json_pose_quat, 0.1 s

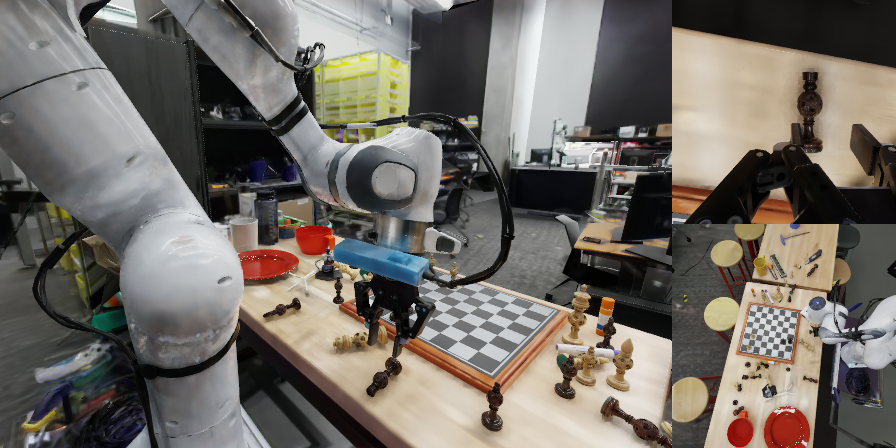R 276 -84 68, -17 0 -99, -17 99 3, 41. Camera -97 -389 391, 64 73 -24, 75 -66 0
{"arm": {"position": [0.276, -0.084, 0.068], "rotation": [0.084, 0.086, -0.993, -0.009], "gripper": 0.041}}

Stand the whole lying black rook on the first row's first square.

{"arm": {"position": [0.268, -0.090, 0.068], "rotation": [0.103, 0.075, -0.992, 0.009]}}
